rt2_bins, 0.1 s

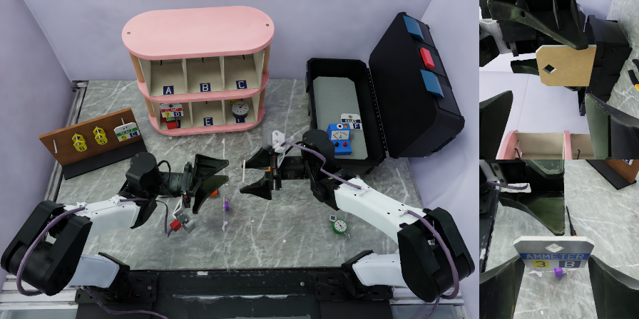R 228 -21 199, 6 99 -16, 100 -7 -3, 64. L 225 28 220, -7 -100 1, 2 -1 -100, 73. Camera -185 13 961, 52 -3 -85, -2 -100 2

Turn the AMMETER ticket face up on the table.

0 128 128 128 128 128 128 188 129 130 128 128 128 129 40
